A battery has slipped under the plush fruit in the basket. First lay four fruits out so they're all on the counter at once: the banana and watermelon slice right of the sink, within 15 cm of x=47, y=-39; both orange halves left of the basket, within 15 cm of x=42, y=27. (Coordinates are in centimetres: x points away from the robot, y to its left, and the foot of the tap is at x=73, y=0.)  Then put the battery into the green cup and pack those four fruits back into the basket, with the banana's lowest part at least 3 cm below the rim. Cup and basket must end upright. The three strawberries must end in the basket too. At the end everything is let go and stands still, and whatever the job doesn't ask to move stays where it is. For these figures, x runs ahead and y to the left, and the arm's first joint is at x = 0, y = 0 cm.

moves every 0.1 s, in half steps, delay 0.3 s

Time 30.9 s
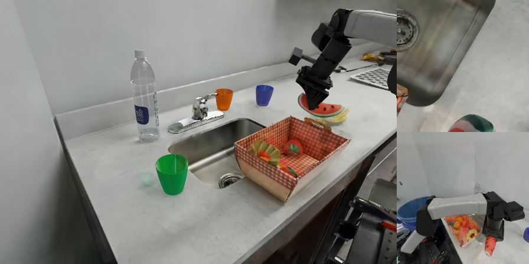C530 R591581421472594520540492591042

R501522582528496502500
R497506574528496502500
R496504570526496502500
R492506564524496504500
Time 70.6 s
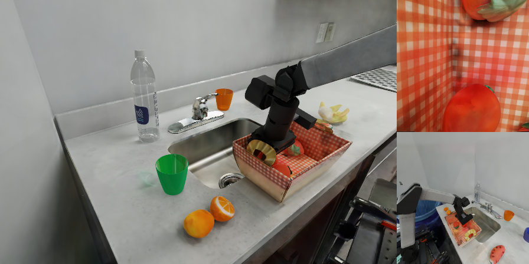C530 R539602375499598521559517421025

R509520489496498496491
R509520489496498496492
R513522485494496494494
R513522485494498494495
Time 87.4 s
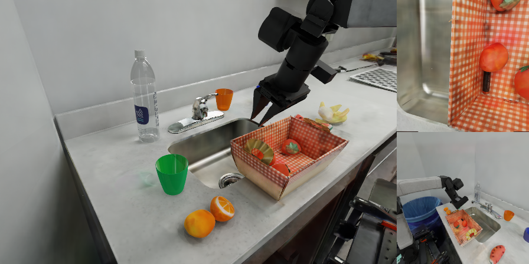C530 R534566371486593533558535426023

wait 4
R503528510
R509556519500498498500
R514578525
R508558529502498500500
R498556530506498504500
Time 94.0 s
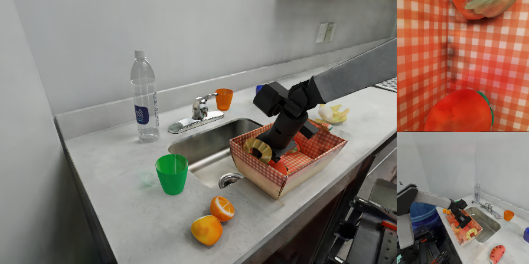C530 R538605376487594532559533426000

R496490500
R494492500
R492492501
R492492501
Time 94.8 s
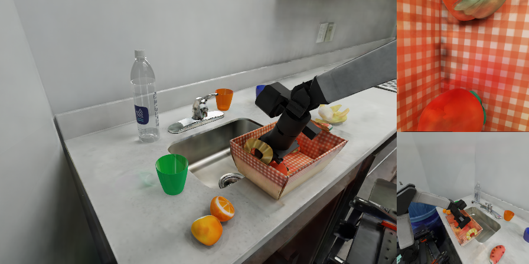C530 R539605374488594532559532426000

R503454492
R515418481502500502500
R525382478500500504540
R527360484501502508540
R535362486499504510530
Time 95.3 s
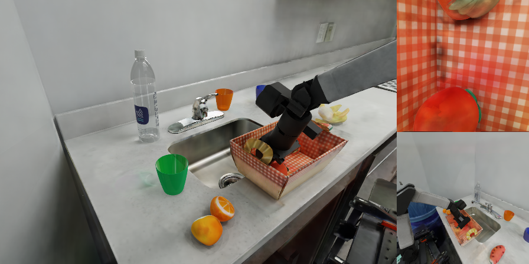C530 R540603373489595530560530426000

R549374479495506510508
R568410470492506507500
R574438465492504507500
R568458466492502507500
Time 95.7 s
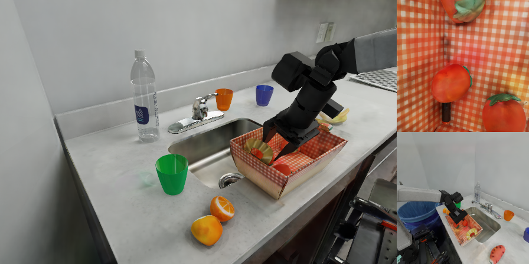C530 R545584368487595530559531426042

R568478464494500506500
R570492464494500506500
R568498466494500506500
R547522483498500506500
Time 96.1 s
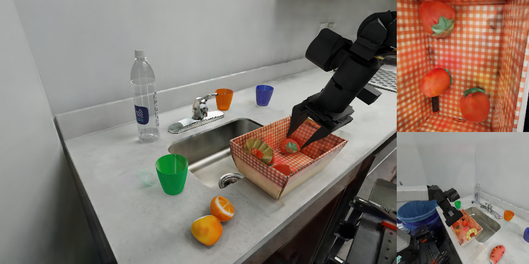C530 R557574362486595526556530422039

R522540501502498506500
R503542512504496506500
R486534531509498509500
R477522547515500511500
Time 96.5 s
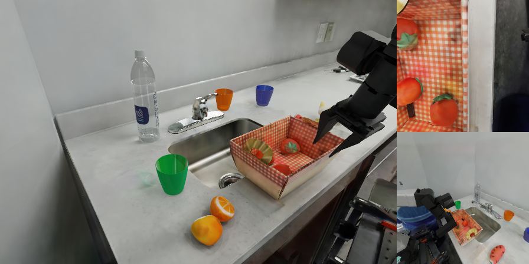C530 R569576354486597520554525419039

R477522551515500509500
R479520549513502509500
R481524547512502507500
R481520541512502507500
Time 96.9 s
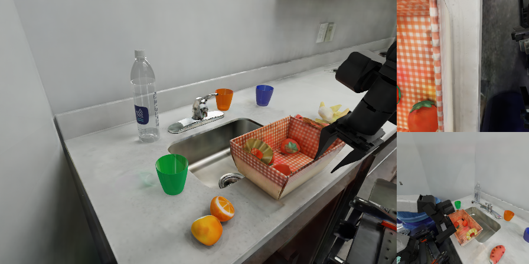C530 R570583352486598517556522420039

R481512541514502507500
R481512539512502507500
R481512539512502505500
R481512539510502505500
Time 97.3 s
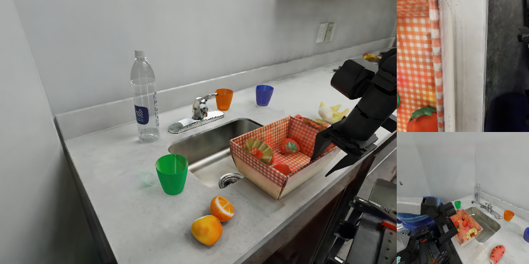C530 R569587354485597518555523420039

R484506537510504505495
R486502535512504505495
R488498533512504505492
R488498529510504505492
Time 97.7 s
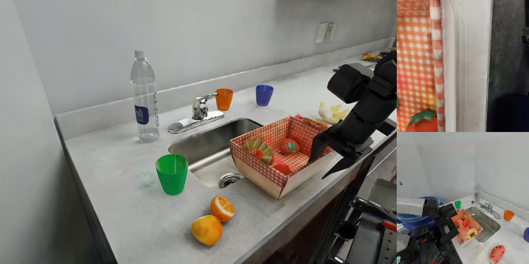C530 R568590354484597518556524421038

R490496531510504505495
R492496528508504505492
R492498526508504505492
R495498522506504502492
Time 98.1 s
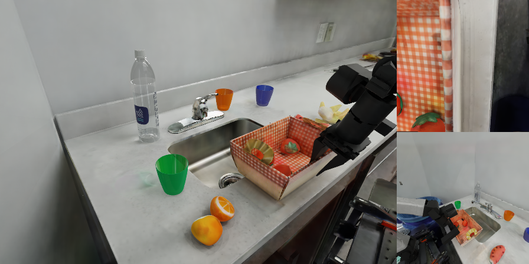C530 R567590356484597519556525421024

R497498512502502500495
R500498506502502500493
R500494506502502502496
R500494504
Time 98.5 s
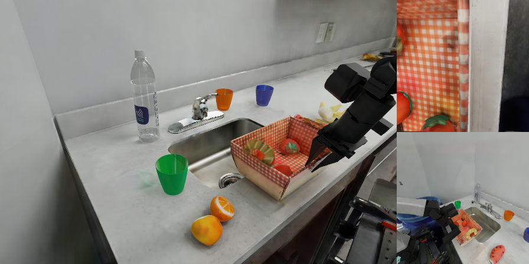C530 R566590358482596522555528421010

R500496502
R498496502
R498496502
R498496502502500500506
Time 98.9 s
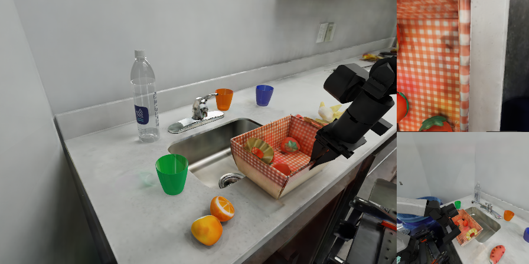C530 R566590358483596522554528421003

R500496502
R498496502
R500496502
R500496502
R500496502
R498496502
R500496502
R500496502
R500496502
R500496502
R500496502
R500496502
R502496496500498502500
R505496492
R509498489500494502500
R511500485500492502500
R513504481500492502500
R512508475498490502500
R510512475496490502500
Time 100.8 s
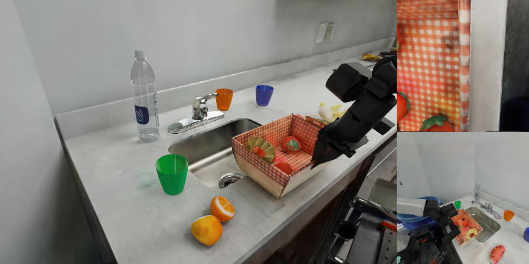C530 R567590358483596523554529421003

R510516471494490502500
R512516471492490501500
R510516473494490502500
R504514476494490502528
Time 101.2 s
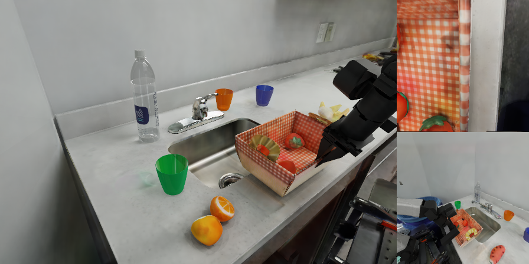C530 R569588358482595525555531422003

R499516478494492502528
R499518480492492501518
R501520480492494499500
R501522482492494499500
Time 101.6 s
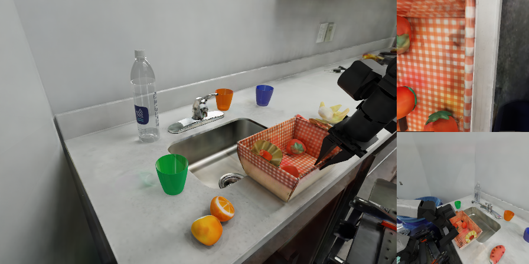C530 R570587357481595525556531423022

R503522482492496497500
R503518486494496498500
R502510494
R500506498
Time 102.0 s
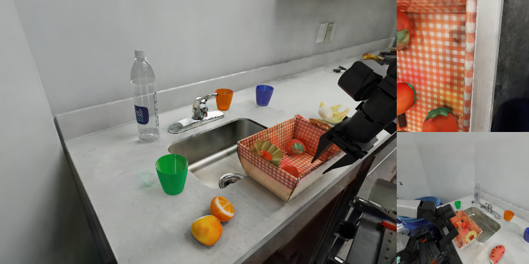C530 R570588355480595524557531424030

R500504498
hold
hold
hold
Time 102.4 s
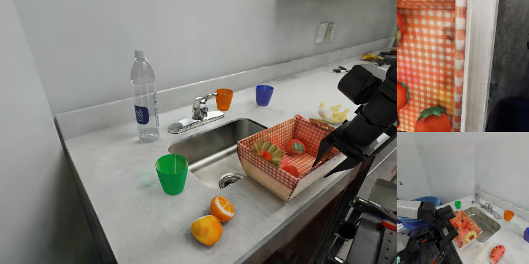C530 R570589354480595522559530425030

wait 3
R496502506500504500500
R489506511
R489510515500508500500
R487512517502510500500
R491506515502508500500
R495502512502506498493
R497500510502506498493
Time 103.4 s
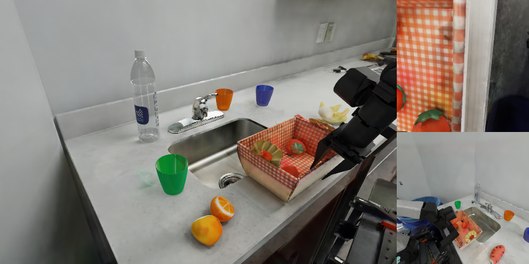C530 R569591355481596521558528423030

R499496508504504498487
R497496508504504500488
R499496508504504500490
R500496506502502500495
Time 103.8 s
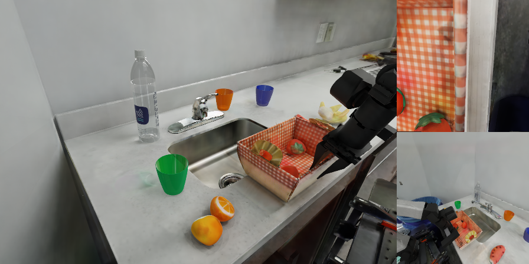C530 R569592355481596520556527422020

R500496502502502500495
R500496502
R498496502
R498496502
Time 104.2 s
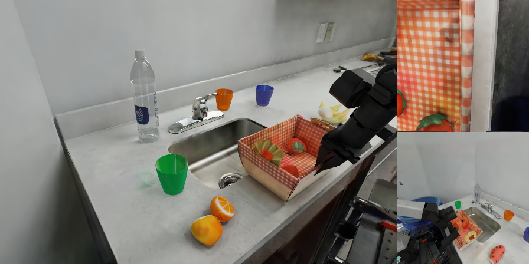C530 R569592356482596521555528422003

R498496498502498500497
R501496492502496500514
R501496488502496500496
R503498484
R505502480500494500495
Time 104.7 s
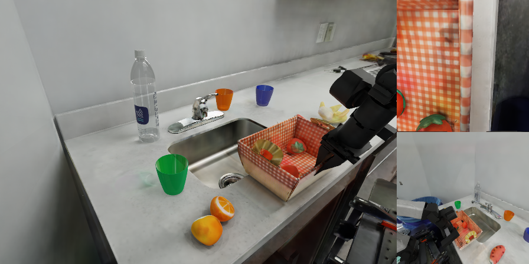C530 R569592356482596522555528421003

R505502478500492500500
R503500482498492500500
R503500486498492500500
R503500488498494500497
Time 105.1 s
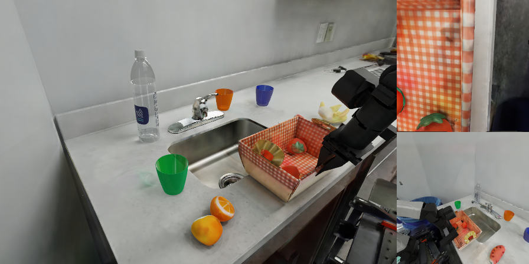C530 R569592355482596523555529422003

R501500488498494500514
R501500488498494500496
R501500488498494500500
R503502488498494500495
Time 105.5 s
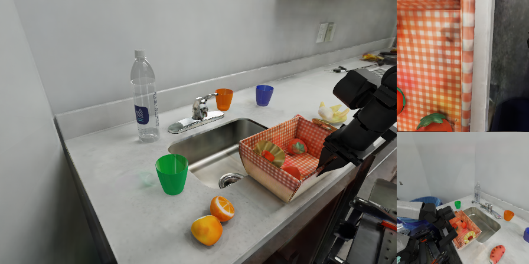C530 R569592354482596523555529422003

R501502492
R500502494
R500502496
R500502496
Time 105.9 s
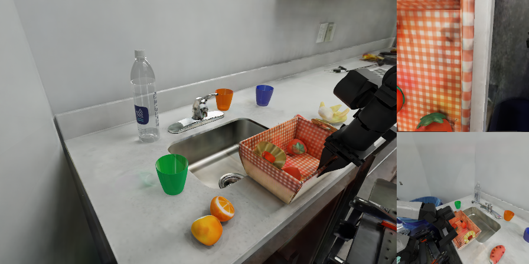C530 R569592354482596523557529423003

hold
hold
hold
hold
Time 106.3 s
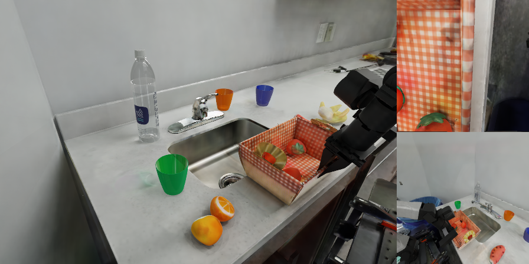C530 R569592353481596523558529424003

R500502498498500500527
R500502498498500500527
R500502498498502500522
hold
R502500504
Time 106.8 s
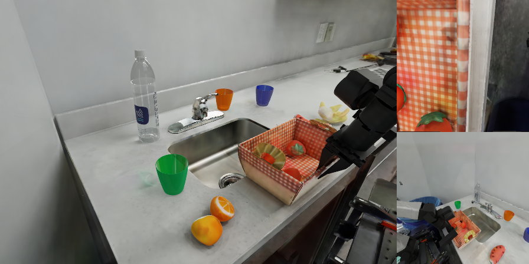C530 R569592353481596522558529424018

R502500504
R502500504
R508470503502502500500
R512442499
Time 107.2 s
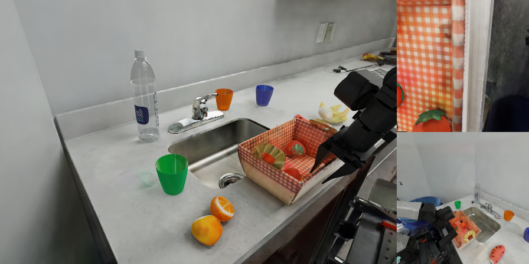C530 R569592352480596521559529424030

R514414495506500500500
R510394499510500503500
R486388503512500501500
R463392508512502499500
R441422520512504497493
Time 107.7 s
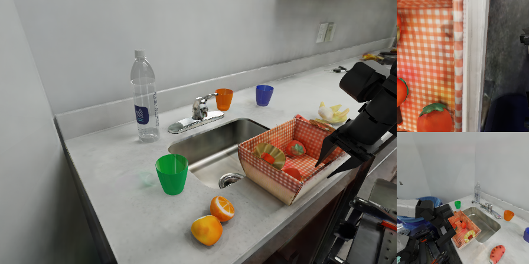C530 R570585352481596522557529424030

R434454532510508497493
R441484538506512496500
R464492534506512496500
R465486538510512501500
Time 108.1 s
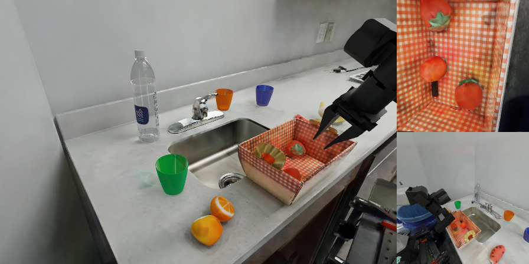C530 R564569353478593529559537428025

R463478542514510503500
R457478543514508503500
R459480541514506505500
R465482538514506505500
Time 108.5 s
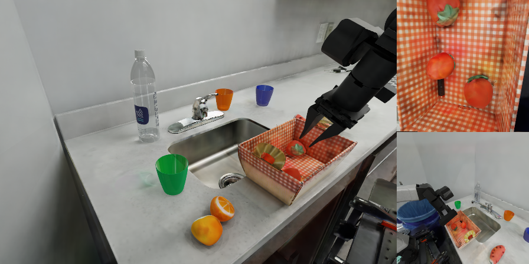C530 R558569356483594529558534426023

R470482534514504505500
R470482532512504505500
R468480532512504505500
R468480532512504505500
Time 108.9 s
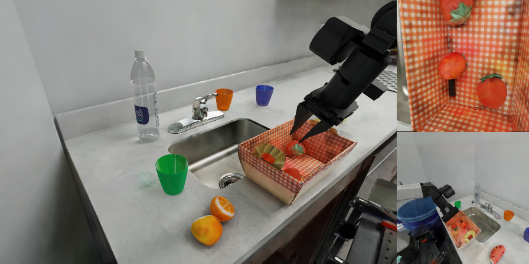C530 R553569359484593532557535426023

R472480528512502505500
R476482525510502505500
R482482523510502505500
R485484521508502505500
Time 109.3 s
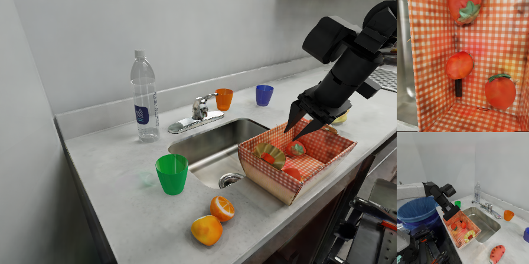C530 R551569361484593534556537426023

R485484519508502505500
R485484519508502505500
R485486517508500505500
R489490509506500504500
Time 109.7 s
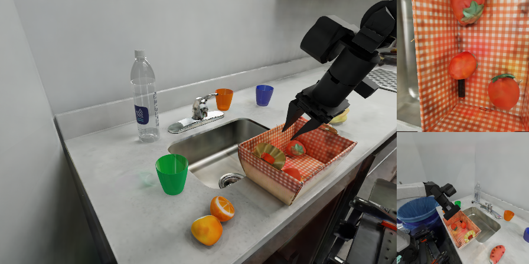C530 R550569362484593534556537426023

R496496504
hold
hold
hold
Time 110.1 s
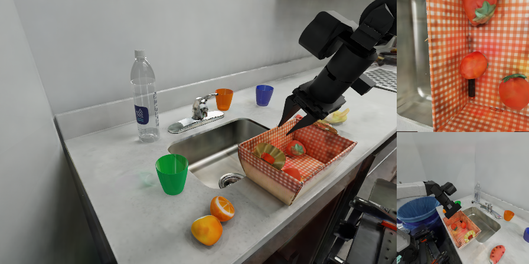C530 R548567364482591538555541427023

hold
R493526514
R486550529
R482568537
R484588537498498498500
R486590535
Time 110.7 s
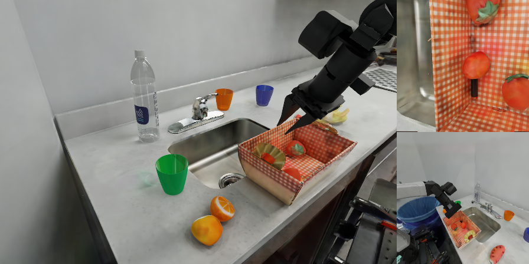C530 R547567365481590539554542427023

R488576533
R490578525
R493580518504496502500
R497572510
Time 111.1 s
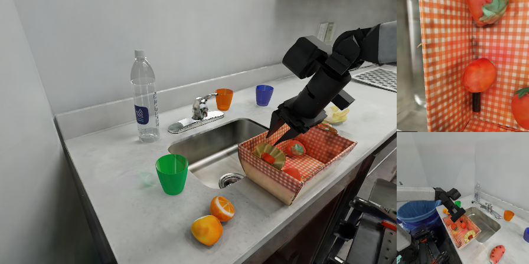C530 R544579370483591537554540426023

R497568508
R497556510
R497550510
R500548506
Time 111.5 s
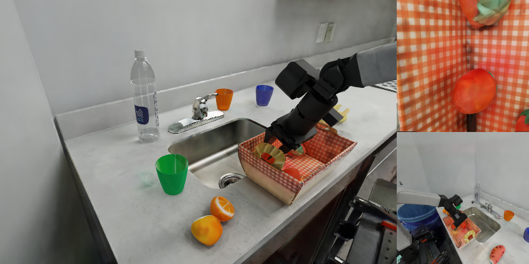C530 R543590372483591538555541427023

R500542506
R502538504
R504528502
R506528498
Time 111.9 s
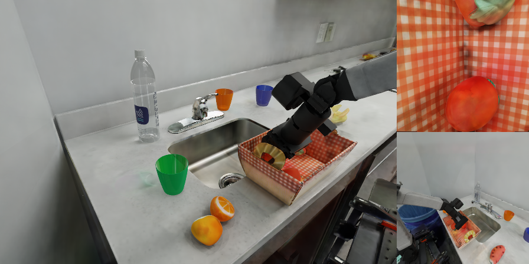C530 R542597373482590539554542428023

R506530498
R506536498
R506538498
R508534497
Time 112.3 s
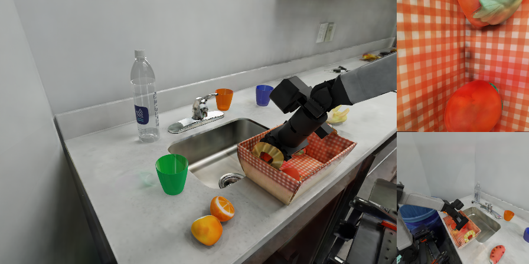C530 R541599374481590540554543428023

R508526495
R510522495
R510520495
R510520493
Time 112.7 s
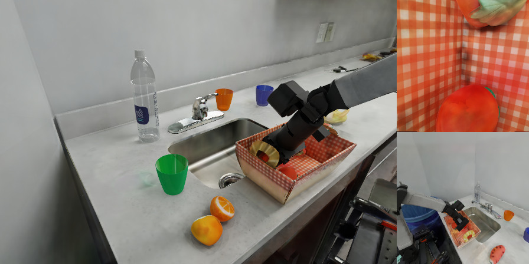C530 R541602375481590540554543428023

R510520493
R510520493
R510518493
R506510494
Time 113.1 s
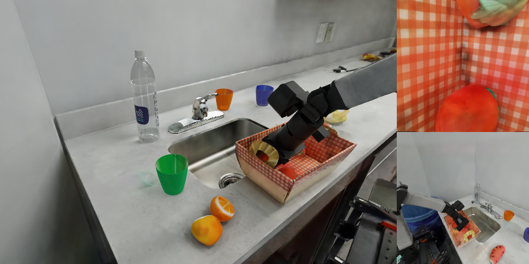C530 R541602375481590540554544428023

R504508494
R504508494
R506508494
R506508494
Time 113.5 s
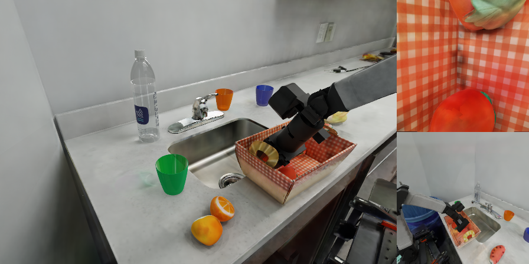C530 R541603375481590540555543428023

R504508494
R504508494
R504508494
R504508494
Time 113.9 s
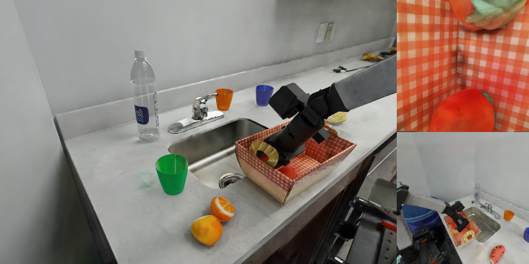C530 R541603375480590539555543429023

R504508494
R504508494
R504508494498500498495
R504508494498500498495
R504506494498500498491
R509508491496500496492
R507504492496500496493
R507504492496500496494
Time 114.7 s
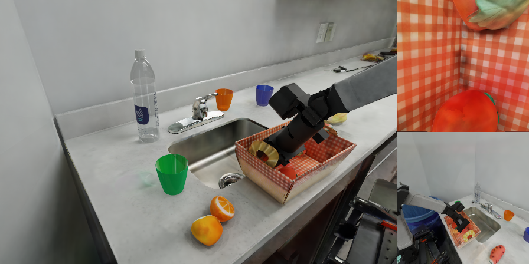C530 R541603376479589540555545429016

R507504492496502496495
R508504493496502496495
R508504495496502496505
R508504495
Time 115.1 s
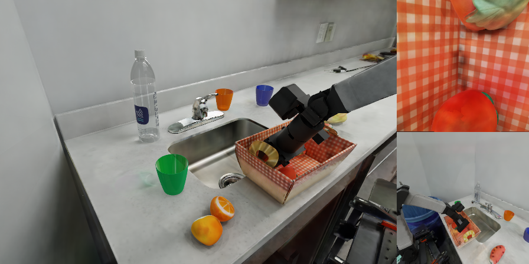C530 R541604376480589540555544429012

R506504494
R506502496
R506502496
R506502498
